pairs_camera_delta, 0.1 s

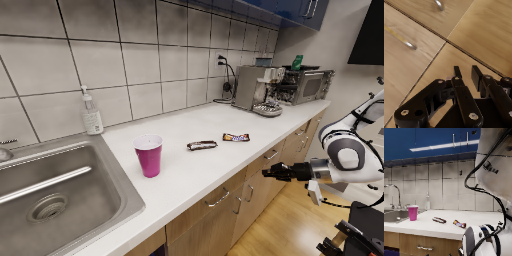R 330 203 690, -78 22 58, -58 -61 -54, 22. Camera 541, 2 -91 -42

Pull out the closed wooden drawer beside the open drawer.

position x=+30 y=-9 z=-3 rotation rx=-7.2 ry=+1.9 rz=+5.8 grip=+13
